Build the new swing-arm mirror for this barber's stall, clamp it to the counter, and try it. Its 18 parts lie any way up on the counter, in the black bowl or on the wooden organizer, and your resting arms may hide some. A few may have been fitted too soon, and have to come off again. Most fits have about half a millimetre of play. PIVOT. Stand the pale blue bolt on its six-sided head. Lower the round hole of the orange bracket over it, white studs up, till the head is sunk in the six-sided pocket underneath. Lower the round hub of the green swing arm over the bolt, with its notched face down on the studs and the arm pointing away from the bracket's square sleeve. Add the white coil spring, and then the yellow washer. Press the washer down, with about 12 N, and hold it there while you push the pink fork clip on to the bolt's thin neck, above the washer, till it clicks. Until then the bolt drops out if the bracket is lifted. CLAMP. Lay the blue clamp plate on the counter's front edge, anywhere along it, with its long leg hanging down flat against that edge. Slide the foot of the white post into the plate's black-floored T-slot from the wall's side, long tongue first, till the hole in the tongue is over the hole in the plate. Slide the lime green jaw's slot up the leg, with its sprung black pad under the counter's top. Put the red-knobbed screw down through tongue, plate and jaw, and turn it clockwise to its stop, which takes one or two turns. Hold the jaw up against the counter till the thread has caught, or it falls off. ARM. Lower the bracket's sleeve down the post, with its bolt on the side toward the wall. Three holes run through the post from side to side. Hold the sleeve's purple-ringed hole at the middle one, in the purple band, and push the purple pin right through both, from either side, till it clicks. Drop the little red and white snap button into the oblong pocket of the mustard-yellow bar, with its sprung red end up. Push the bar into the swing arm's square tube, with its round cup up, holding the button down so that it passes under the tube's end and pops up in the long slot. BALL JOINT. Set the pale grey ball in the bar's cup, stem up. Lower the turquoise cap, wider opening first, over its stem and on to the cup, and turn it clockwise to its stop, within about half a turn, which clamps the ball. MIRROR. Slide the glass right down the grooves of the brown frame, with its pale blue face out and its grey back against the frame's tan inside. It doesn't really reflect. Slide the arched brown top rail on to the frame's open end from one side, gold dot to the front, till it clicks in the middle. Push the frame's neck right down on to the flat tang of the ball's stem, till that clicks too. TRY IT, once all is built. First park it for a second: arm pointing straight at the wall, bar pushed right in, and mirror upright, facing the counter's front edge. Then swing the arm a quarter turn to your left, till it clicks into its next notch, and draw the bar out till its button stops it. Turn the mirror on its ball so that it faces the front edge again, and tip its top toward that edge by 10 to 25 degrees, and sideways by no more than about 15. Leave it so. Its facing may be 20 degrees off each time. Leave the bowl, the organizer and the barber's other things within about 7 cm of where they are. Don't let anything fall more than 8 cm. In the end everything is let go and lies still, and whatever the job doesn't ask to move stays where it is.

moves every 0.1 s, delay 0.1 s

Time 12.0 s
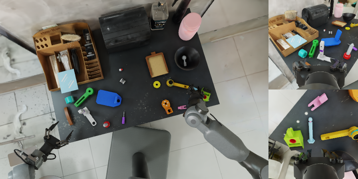C583 R592775292528579555412499547037e637702188 L412757237540559570586502450090e394722099

R497499490
R493497480
R486496458499500500500
R482494441499501499500e507480488
R484501453e504477492
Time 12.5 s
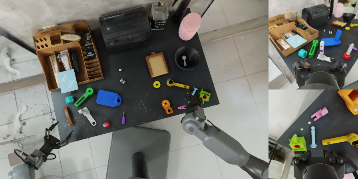C583 R587775277529580553413500549037e638701186 L412757237540559570586502450090e394722099

R492505473
R499505489
R500502496
hold
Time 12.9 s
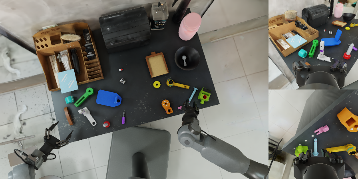C583 R585776270529579554412501548037e639696185 L412757237540559570586502450090e394722099

Re499495500
Re499495501
hold
hold
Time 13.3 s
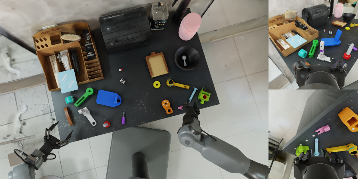C583 R586776270530579553412501548037e639696184 L412757237540559570586502450090e394722099

hold
hold
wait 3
R502506504500501500500
R504512509
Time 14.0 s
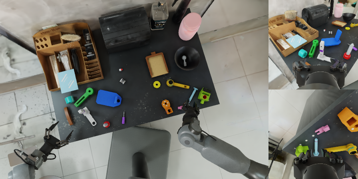C583 R585776271529579554412500548037e639696185 L412757237540559570586502450090e394722099

R508520514
R511526516e492493510
R510522512e492489509
R509511508
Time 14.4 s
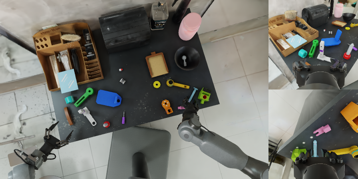C583 R588785276530579553412500548037e637695187 L412757237540559570586502450090e394722099

R503503505
R502501502
R501501501500500499464
R501501500500500499464
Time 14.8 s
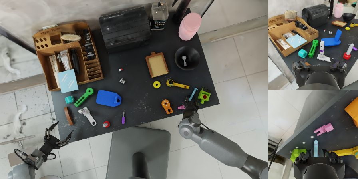C583 R588786277530579553412501548025e636694188 L412757237540559570586502450090e394722099

R501501500500501500476
R502501500500501500490
R502501500499500500490
R501500499499500500490
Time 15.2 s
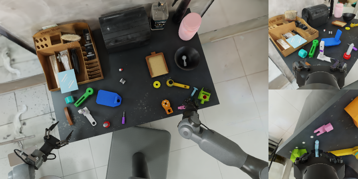C583 R589786278530579553412501548011e636694188 L412757237540559570586502450090e394722099

hold
hold
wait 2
R500495500
R500490500
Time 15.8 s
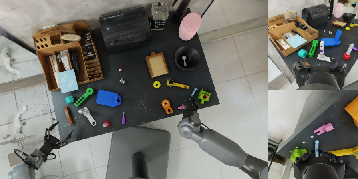C583 R589785277530580552413501549011e636693188 L412757237540559570586502450090e394722099

R499478501
R497467503e499476495
R481457501496502507490e493468499
R467451497491504512490
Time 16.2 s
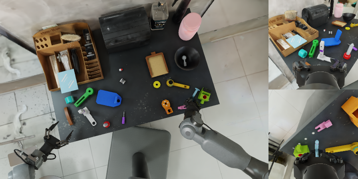C583 R586778274528584546414501551011e635688188 L412757237540559570586502450090e394722099

R454453499488506517490
R447464496484507520490e479473514
R446474494483508521490e476475516
R448476496484509520490
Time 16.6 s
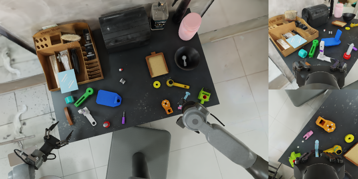C583 R566764269506597522421491561011e629679192 L412757237540559570586502450090e394722099

R447484494482509521490
R446489493481508521490e479496519
R447494491481508521490e479497518
R450496493482508519490
